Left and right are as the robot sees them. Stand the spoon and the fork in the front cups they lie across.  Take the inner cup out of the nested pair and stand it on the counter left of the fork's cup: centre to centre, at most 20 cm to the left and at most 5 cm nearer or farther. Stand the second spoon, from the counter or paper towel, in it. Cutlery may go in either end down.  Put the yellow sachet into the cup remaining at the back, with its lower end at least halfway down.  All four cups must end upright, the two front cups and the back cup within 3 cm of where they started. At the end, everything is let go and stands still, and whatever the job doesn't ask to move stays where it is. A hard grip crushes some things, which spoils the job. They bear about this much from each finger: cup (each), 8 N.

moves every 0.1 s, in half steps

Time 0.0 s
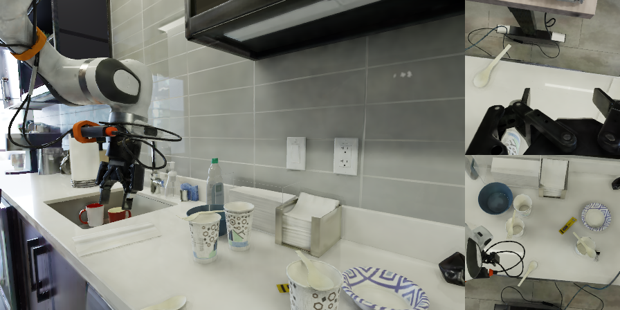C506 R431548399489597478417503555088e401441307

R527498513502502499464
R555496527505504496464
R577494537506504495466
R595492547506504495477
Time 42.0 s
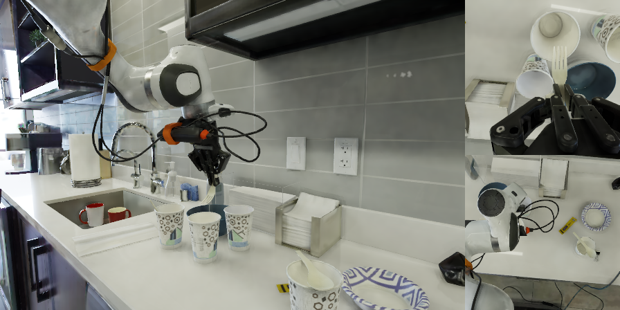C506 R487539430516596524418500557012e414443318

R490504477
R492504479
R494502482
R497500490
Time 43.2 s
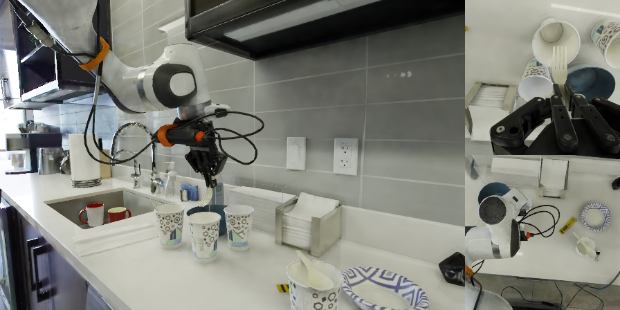C506 R486539426517595524418500557012e412442315

R502502503
R502502503
R499526498510500493490
R494552492519500486490
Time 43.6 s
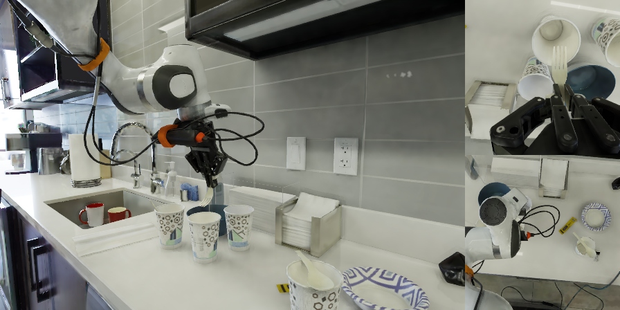C506 R486539427518595526418500557012e412442315

R488580481524500482490
R480588470524500482490
R479580468521500484490
R484548475513500490490
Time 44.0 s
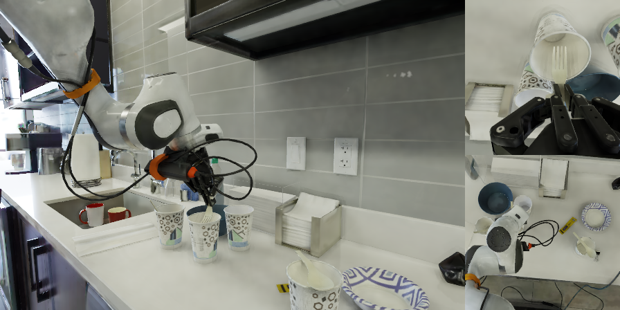C506 R485552425526588539418499557012e412442315

R487536480510500490490
R493528488508500491490
R494530489508500491490
R496532488508502494490
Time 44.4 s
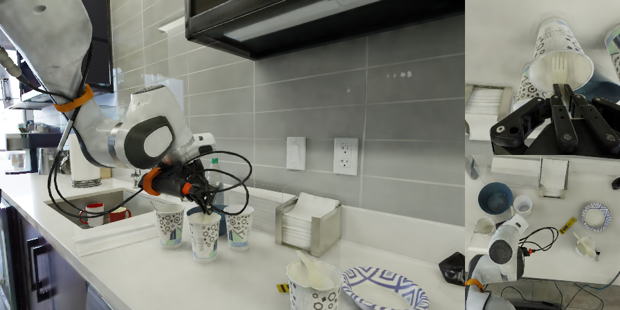C506 R483557423529585543417500556012e412443316

R497530490506502495490
R496526491505502496490
R497522492505504496490
R495520494506504498490
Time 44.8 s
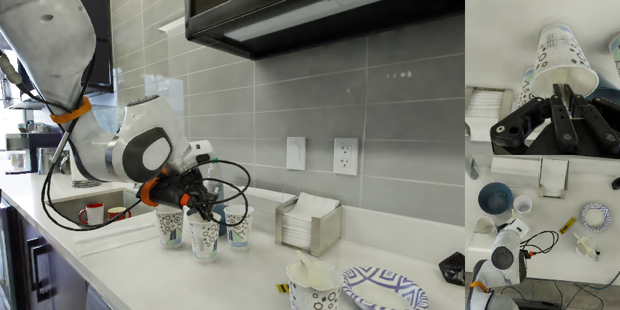C506 R484560422532583545417501556012e414443318

R494522495506504498490
R492518496
R493512498503502500514
R494506499503502500512
